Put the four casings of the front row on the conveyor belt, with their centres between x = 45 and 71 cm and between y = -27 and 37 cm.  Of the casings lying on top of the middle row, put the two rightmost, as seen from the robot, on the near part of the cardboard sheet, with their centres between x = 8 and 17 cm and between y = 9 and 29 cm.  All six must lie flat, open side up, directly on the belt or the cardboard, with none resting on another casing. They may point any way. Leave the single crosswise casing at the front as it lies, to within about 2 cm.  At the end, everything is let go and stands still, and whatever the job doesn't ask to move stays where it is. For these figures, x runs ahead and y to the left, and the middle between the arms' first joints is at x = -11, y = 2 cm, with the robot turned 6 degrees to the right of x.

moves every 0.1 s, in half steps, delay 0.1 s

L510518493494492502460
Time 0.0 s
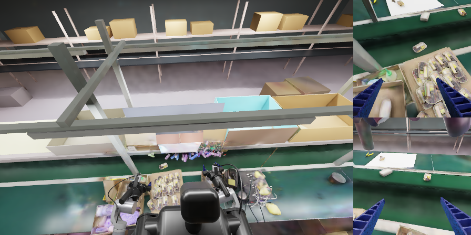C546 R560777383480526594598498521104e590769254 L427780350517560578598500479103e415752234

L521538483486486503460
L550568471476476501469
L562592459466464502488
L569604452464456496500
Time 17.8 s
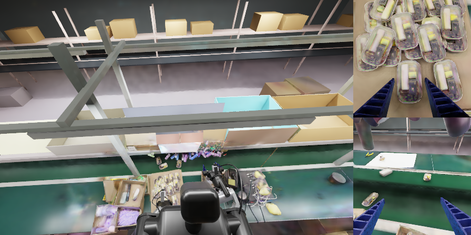C546 R560777383480526594598498521104e590769254 L465828327495582557600500508059e425763240

L498496504
L498496504
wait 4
L500508498
L500518498500498500500
L500526496
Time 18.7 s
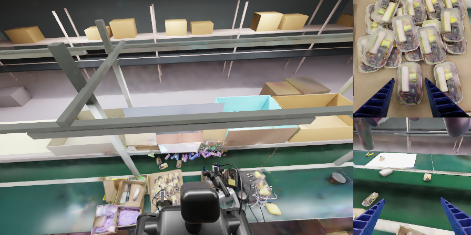C546 R560777383480526594598498521104e590769254 L465829327495581558600500508059e425763240

L502526496
L500522496
L502518496
L502510496
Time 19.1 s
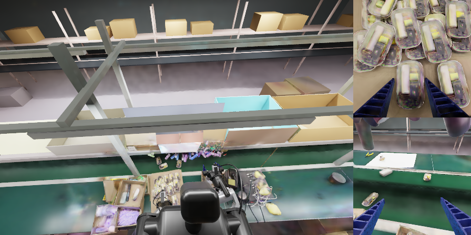C546 R560777383480526594598498521104e590769254 L464833327495581558600500509059e426763240

L502504498
hold
hold
L502502498
L502502498
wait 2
L502502498500500500474
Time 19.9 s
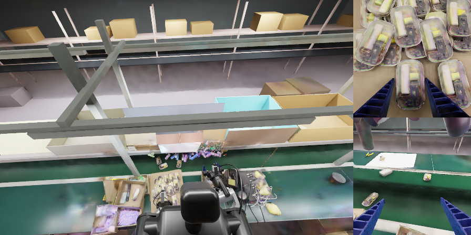C546 R560777383480526594598498521104e590769254 L464834327495581558600500509059e426763240

L504500498500500500474
L502500500500500500485
L500500500500500500485
L500500500500500500485
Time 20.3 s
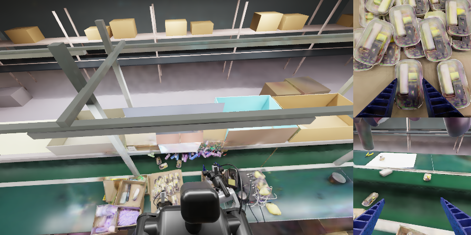C546 R560777383480526594598498521104e590769254 L465834327495581558600500509048e426763240

hold
L500478496
L501458490
L499452520500504500490
L495458548500508500490
L486470601504510500490
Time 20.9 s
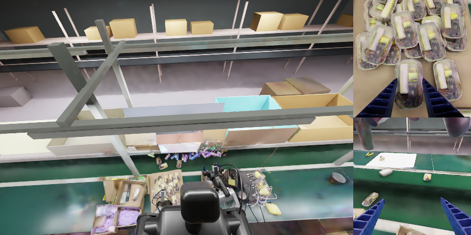C546 R560777383480526594598498521104e590769254 L465827328496582557600500507048e425763243

L481488629504512500490
L474492645504514502490
L474494643502514502490
L480494645502512502490e508500611
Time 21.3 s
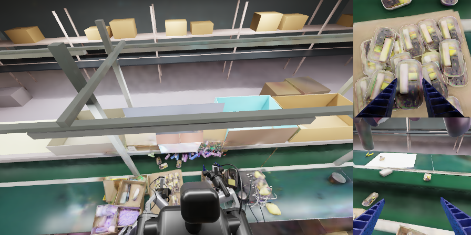C546 R560777383480526594598498521104e590769254 L462825353502582557600499497048e421765263

L488496644502514502490e518496609
L508496641502514500490
L516496639502512500490
L547498629502512500490
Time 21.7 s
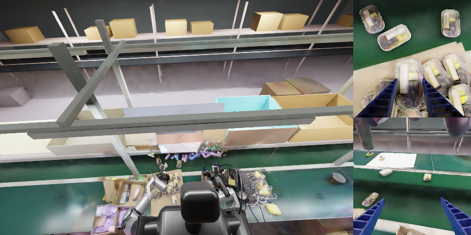C546 R560777383480526594598498521104e590769254 L462825381508582557599500486048e425764286

L567500618500512502490
L565522592500510500490
L542540576500506500490
L516552543
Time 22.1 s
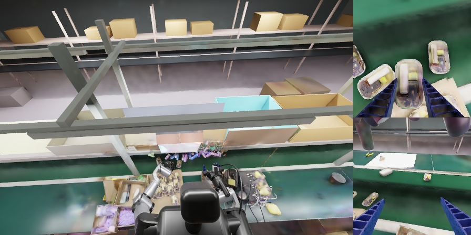C546 R560777383480526594598498521104e590769254 L474827404513581557598499478048e438759306

L503544526
L497534512
L500522508
L502508504
